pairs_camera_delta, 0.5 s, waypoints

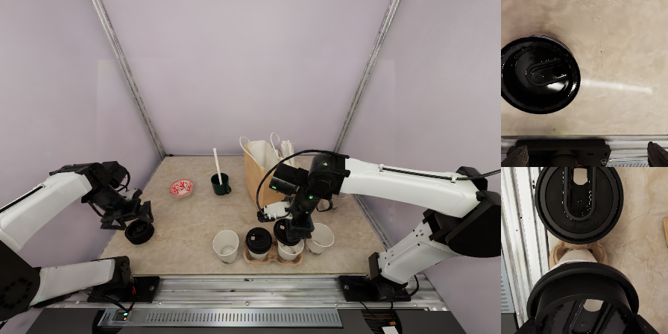R 121 190 513, -15 74 65, 0 -66 75, 71. L -401 198 581, 15 73 67, 97 -24 5, 94. Camera 663, 0 -77 -64

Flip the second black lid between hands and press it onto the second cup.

R: position x=+24 y=+9 z=-3 rotation rx=-1.3 ry=+6.3 rz=-6.8 grip=-5 | L: position x=-33 y=+31 z=+18 rotation rx=-3.1 ry=-5.8 rz=+5.0 grip=+1
